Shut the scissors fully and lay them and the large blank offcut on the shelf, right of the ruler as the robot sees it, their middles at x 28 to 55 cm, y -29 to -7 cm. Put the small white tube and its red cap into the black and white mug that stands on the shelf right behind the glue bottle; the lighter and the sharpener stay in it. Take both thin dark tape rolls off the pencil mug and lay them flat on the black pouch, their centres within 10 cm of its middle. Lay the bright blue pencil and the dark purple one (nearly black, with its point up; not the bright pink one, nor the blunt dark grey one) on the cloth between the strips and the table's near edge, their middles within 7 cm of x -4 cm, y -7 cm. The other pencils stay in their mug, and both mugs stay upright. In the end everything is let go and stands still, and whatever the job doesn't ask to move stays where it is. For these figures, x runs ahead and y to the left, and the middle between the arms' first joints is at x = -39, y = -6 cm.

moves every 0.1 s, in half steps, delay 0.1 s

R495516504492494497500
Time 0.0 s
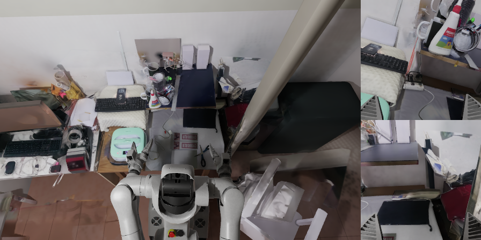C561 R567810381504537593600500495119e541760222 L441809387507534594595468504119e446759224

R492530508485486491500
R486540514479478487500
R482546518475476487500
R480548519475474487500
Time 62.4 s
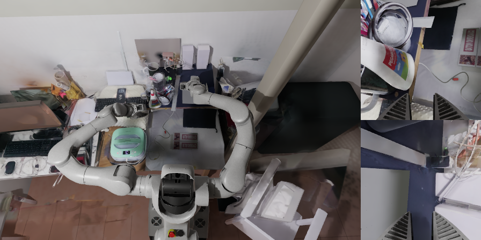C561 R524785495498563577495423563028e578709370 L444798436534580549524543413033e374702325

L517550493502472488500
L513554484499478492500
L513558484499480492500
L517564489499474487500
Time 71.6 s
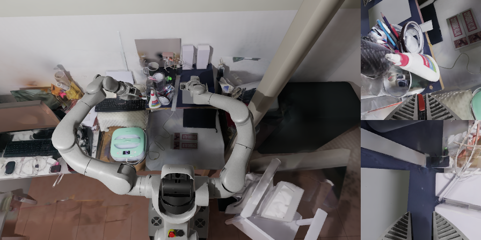C561 R524785495498563577495423563028e578709370 L439770452535587535473545415009e388685339

L534512546500520511500
L540524549500518511500
L535534537499512507500
L527540523499506503500
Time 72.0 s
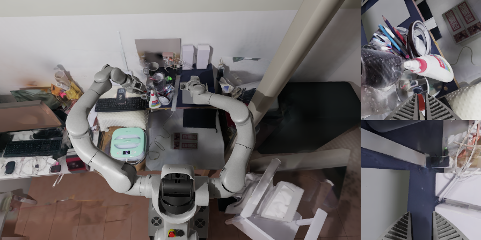C561 R524785495498563577495423563028e578709370 L445773462533589532461543419009e398683351

L521542515
L520540511
L512530508
L507520506
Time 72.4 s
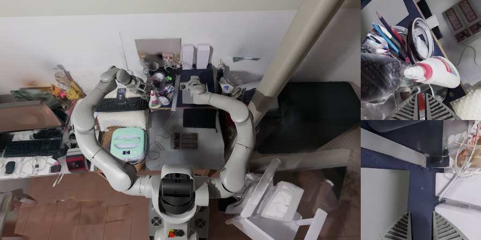C561 R524785495498563577495423563028e578709370 L448780464533589531460543419009e402685356

L505514507
L507514506
L504510505500500500510
L503504503500500500510
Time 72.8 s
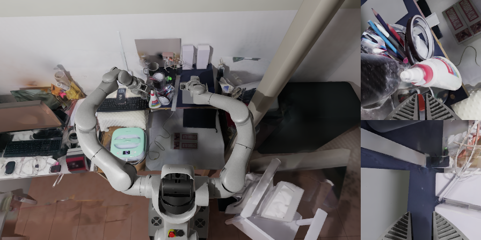C561 R524785495498563577495423563028e578709370 L449783465533589531460543419011e402686357

L501500502500500500507
hold
hold
hold
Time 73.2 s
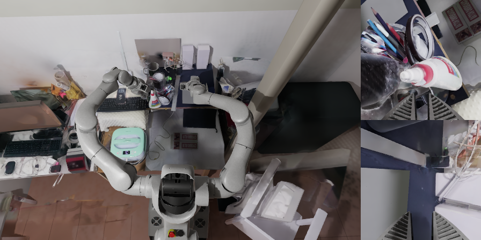C561 R524785495498563577495423563028e578709370 L449783465533589531460543419017e402686357

L492474492
L484450483
L475428467500494496512
L473418455501488491512
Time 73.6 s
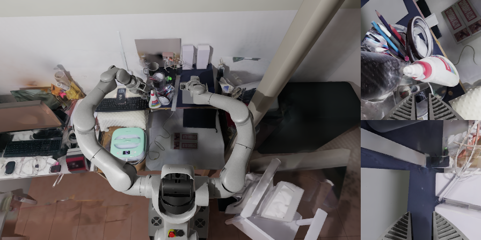C561 R524785495498563577495423563028e578709370 L446776462533589532462543418022e399684352

L471418445501478487526
L473422440501472482522
L478436446500476485523
L485448459502482488514
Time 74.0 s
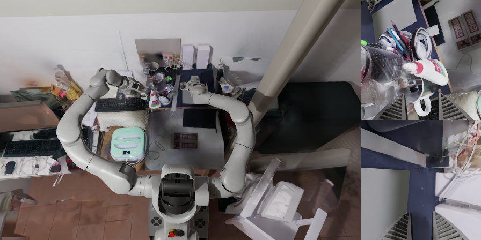C561 R524785495498563577495423563028e578709370 L441762451535586537479546414052e389681338

L493470477501490493507
L498488490
L500498496
L502502495
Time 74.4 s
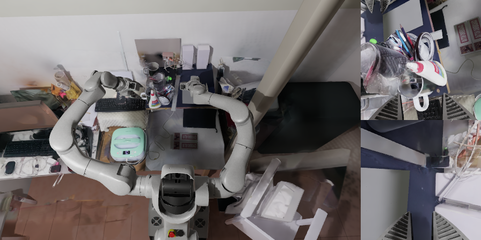C561 R524785495498563577495423563028e578709370 L439758449536584540485547413058e385682332

L502502495
L500502496
hold
hold
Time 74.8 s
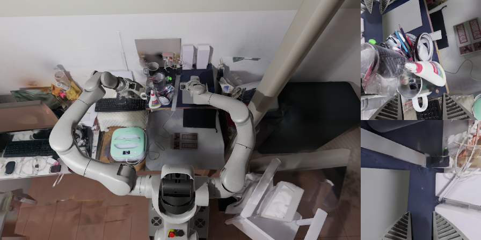C561 R524785495498563577495423563028e580709369 L440759448536585539485547413058e385682332

hold
R494502474506490500500
R489504448510480498500
R491504432509476496500
R489498431509474496500
R488496440510476498500
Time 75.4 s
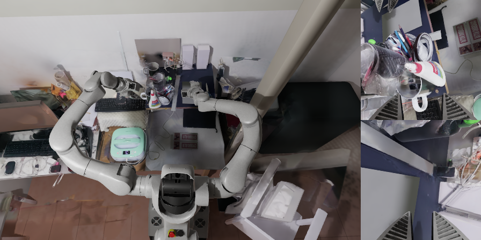C561 R522787483487559580483419557028e590708364 L440759448536585539485547413058e385682332

R487494438510476498500e563500459
R487496432512474497500e563504454
R491502437510476498500
R486498439510476498500
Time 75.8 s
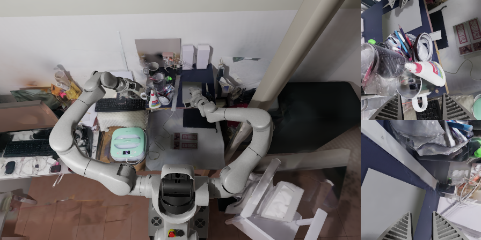C561 R520788470474554580472416547028e601707356 L440759448536585539485547413058e385682332

R480494435510474498500
R480496435510476498500
R473496440511480500500
R464500439512480502500e525514477
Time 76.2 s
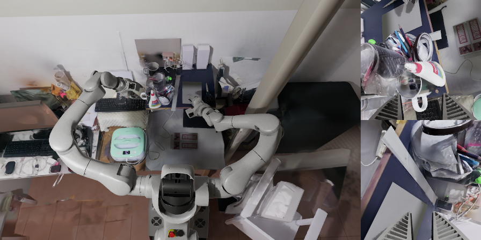C561 R516789458462549579463414536028e608707349 L440759448536585539485547413058e385682332

R461504436511480500500e522518480
R481506458506490500500
R469510467505496502500
R452514463508496503500
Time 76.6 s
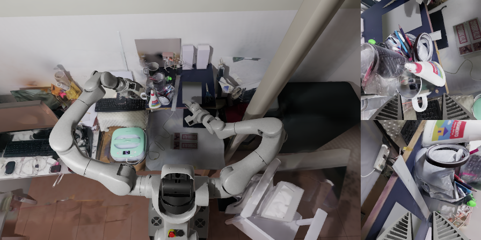C561 R510789449455543578461412527028e610709347 L440759448536585539485547413058e385682332

R437522452508494503500
R460520467505496502500
R456522477503502503500
R447516483504504505500
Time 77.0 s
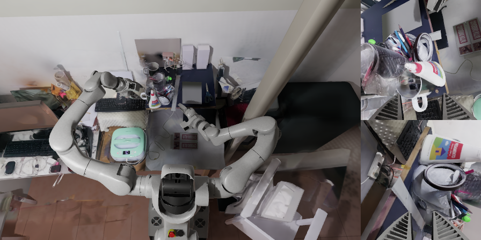C561 R500790444453538580463409521028e606716353 L440759448536585539485547413058e385682332

R444528474502502506500
R456528477502502504500
R472520484
R475516487501502502495
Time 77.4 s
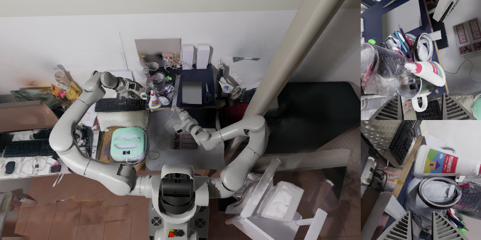C561 R491794441454535581466408520028e600725360 L440759448536585539485547413058e385682332

R476508490502502504495
R478514489
R484510492500502500500
R485506495
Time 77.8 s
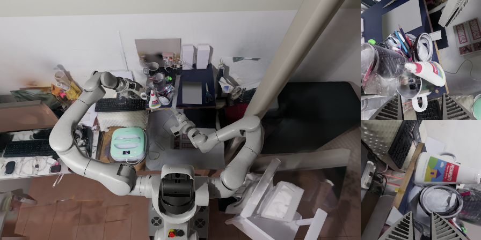C561 R487794439454533582468407519023e596731362 L440759448536585539485547413058e385682332

R487508495501502502500
R488504496
R490506496
R490504498503500501500
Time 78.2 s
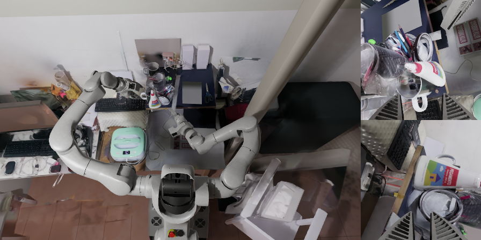C561 R485795438454533583468407519023e594734364 L440759448536585539485547413058e385682332

R493502499
Re488494507
R496496502e490490508
R497494503
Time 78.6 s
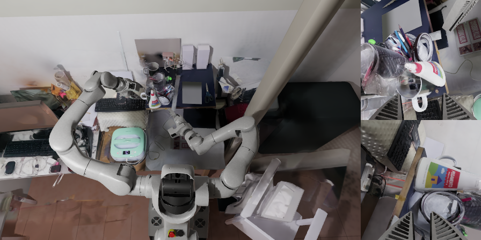C561 R484796438455532583469407519023e592735364 L440759448536585539485547413058e385682332

hold
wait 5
R491508519
R479516539
R473522546
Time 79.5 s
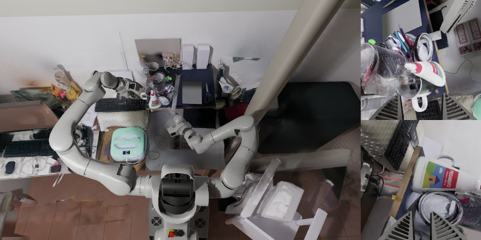C561 R483797442455531584469407518023e590734366 L440759448536585539485547413058e385682332

R469522545
R473518535
R479512524
R483510518
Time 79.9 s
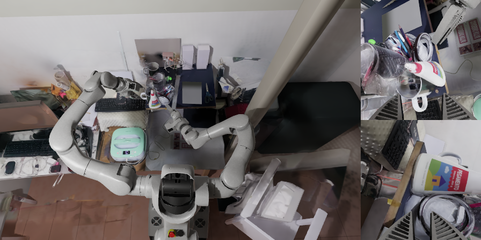C561 R478800450455531583469407518023e586735368 L440759448536585539485547413058e385682332

R485508517
R486508514e483496507
R488506512e483494507
R492502508500500500476
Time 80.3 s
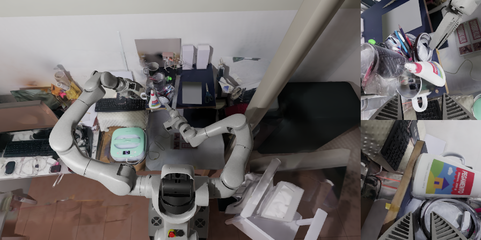C561 R476802453454532583469407518023e584735369 L440759448536585539485547413058e385682332

R497500503500500500476
R500500500498500501494
R500500500498500501494
R502500499500502500494
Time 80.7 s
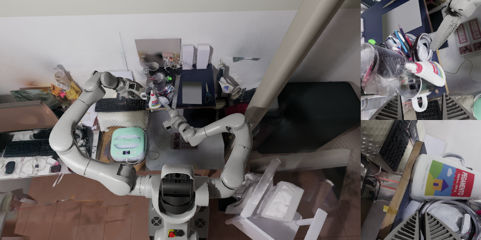C561 R475801453454531583469407518006e583735369 L440759448536585539485547413058e385682332

R504494498
R501484497
R501478493
R504474490
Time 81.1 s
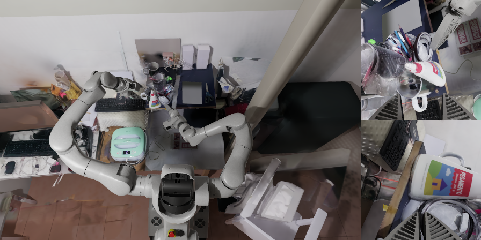C561 R476800452455532583469407519006e583734369 L440759448536585539485547413058e385682332

R506482478
R507486469
R510488461
R511492459e509496496
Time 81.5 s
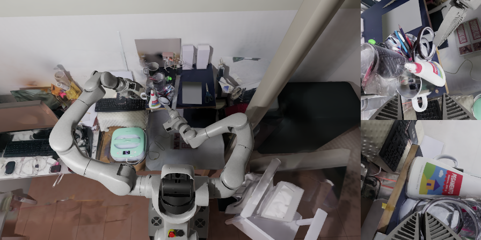C561 R477797447455531583469407518006e584733369 L440759448536585539485547413058e385682332

R510498461e507496497
R504494479
R505496485
R508496484
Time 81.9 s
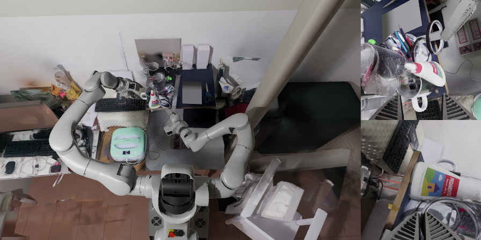C561 R478796441455532583469407519006e585733368 L440759448536585539485547413058e385682332

R508498482
R504500483
R503500486e497490503
R504500488e495484504
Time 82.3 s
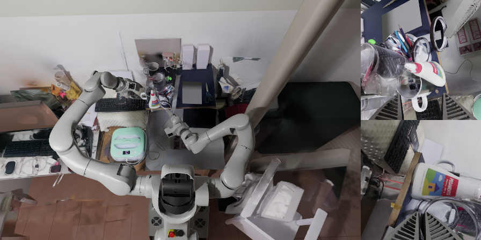C561 R480797438456532584469407519005e586733368 L440759448536585539485547413058e385682332

R497492488
R499494487
R502496490
R502498495
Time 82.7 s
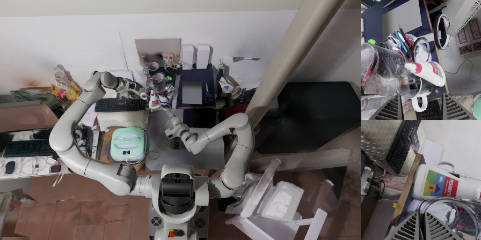C561 R480796436455532583469407519005e585732369 L440759448536585539485547413058e385682332

Re498492501
Re498490501
R496496502
hold
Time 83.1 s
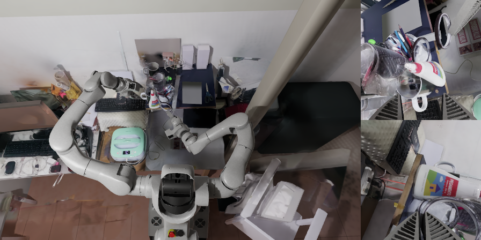C561 R480796436455532584469407519005e585732369 L440759448536585539485547413058e385682332

hold
hold
hold
hold
hold
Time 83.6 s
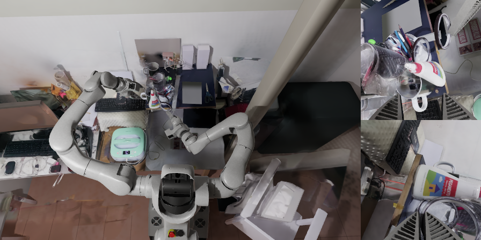C561 R480796436455532584469407519005e586731368 L440759448536585539485547413058e385682332

R523510497490498508506
R545520494483496516500
R561518496479496522500
R566516499478496524500
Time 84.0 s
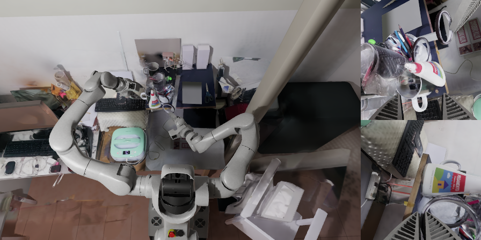C561 R487802434450536579476407528005e595726363 L440759448536585539485547413058e385682332

R553508502484498519500
R551510507484504519500
R555528503481508523500
R545524503486508519500
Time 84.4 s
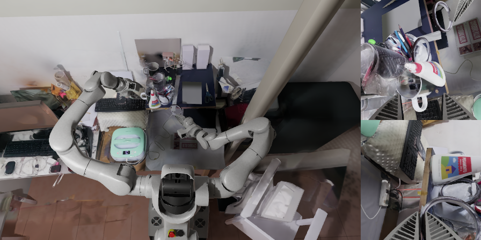C561 R498806433445539574490409540006e608723352 L440759448536585539485547413058e385682332

R543530504487514521500
R548546500482520525500
R553560498478526526500
R548558500480528525500e520566464
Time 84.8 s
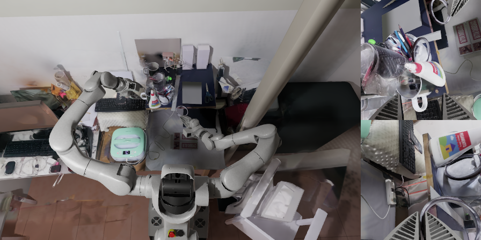C561 R507814434448538577510414550006e614729345 L440759448536585539485547413058e385682332

R541554500482530525500e513568469
R546564496479530524500
R541562494479530524500
R538556497482530525500
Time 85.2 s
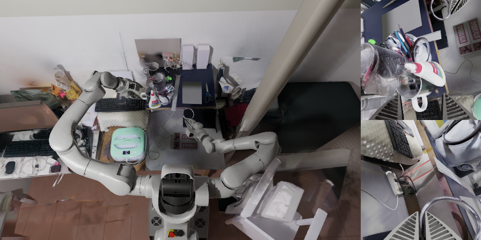C561 R515823435458540582535424555006e616740340 L440759448536585539485547413058e385682332

R536558498484530524500
R538558497482530525500e501556471
R538558497482528525500e502556469
R545570494479530524500
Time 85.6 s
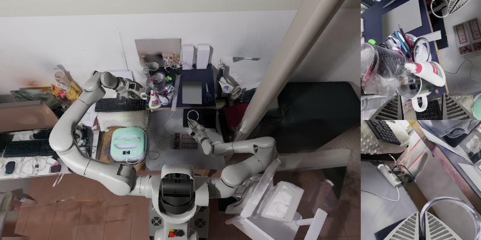C561 R521832436468543585558439553006e615749337 L440759448536585539485547413058e385682332

R543568500481530523500
R537560506484528524500
R535562511484530524500e489548483
R537564515484530524500e487550484
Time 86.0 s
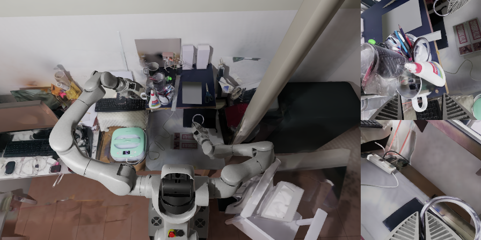C561 R530842440478547585578456544006e614757334 L440759448536585539485547413058e385682332

R538578508483528522500
R534574514484526519500
R518548512491518515500
R516546517491516515500e483534496
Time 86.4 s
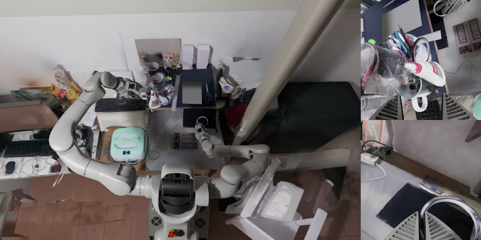C561 R537855443487553584590470532006e611764334 L440759448536585539485547413058e385682332

R520554528489520515500
R524560522488520514500
R516558528493516514500
R517554541493516514500
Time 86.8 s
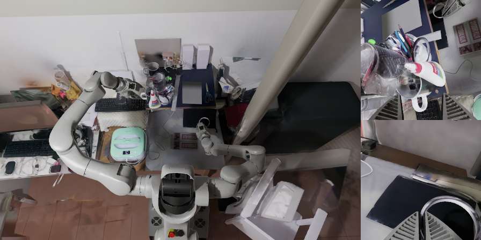C561 R542864450493557582596481521006e606770335 L440759448536585539485547413058e385682332

R518558543493518514500
R508536529495512509500e470532501
R507540527495512509500e468534500
R514558529493514509500
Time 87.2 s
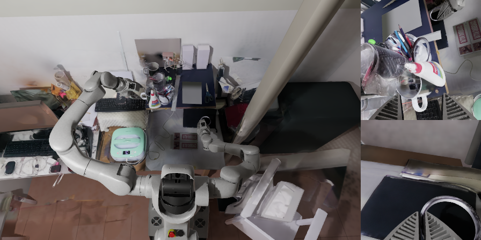C561 R546872458497559580599489511006e599776337 L440759448536585539485547413058e385682332

R516562539492516512500
R505538528495510509500
R506538530497510508500
R511550537496514510500
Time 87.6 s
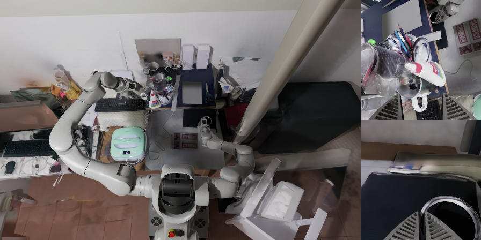C561 R549881465501562578600495502006e591781339 L440759448536585539485547413058e385682332

R510542528495512509500
R498532512496506506500
R496528506
R498532501
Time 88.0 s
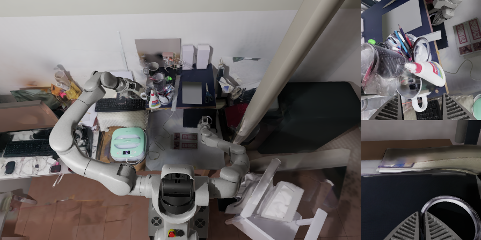C561 R551887470503564577600499497006e583785341 L440759448536585539485547413058e385682332

R497532497
R494526496
R494518496e479516491
R494512496
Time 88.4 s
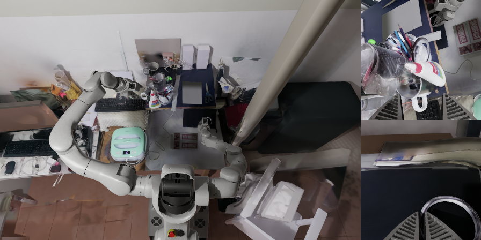C561 R551890471503563577600500496006e579787341 L440759448536585539485547413058e385682332

R495520489
R496514491498500501518
R496506495498500501518
R496504495500500500512
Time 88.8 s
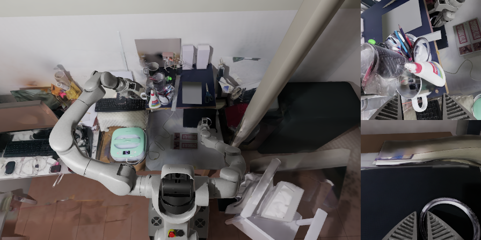C561 R551892470503564577600500496021e577788340 L440759448536585539485547413058e385682332

R497504497
R498504496
hold
hold
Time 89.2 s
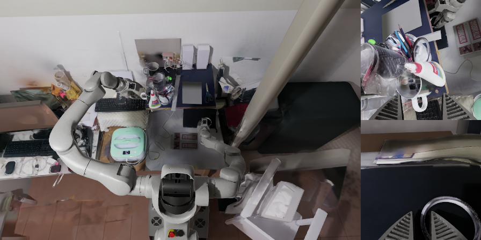C561 R551893470503564577600500496022e579788339 L440759448536585539485547413058e385682332

R500478489
R500456478
R501430471
R506416467
R506426472
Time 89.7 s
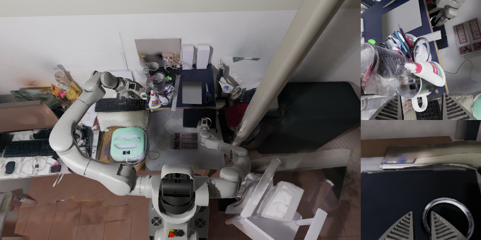C561 R549881464503564577600500496022e588784338 L440759448536585539485547413058e385682332

R508444477
R505472487
R505490496
hold
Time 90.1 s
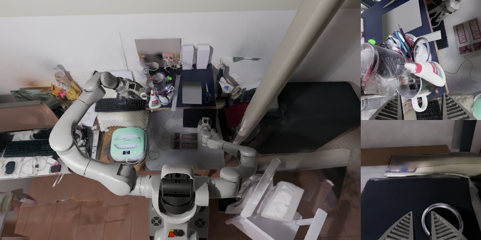C561 R550874461503564577600500496022e596780336 L440759448536585539485547413058e385682332

hold
hold
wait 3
R489492489505492496500
R478484479510484492500
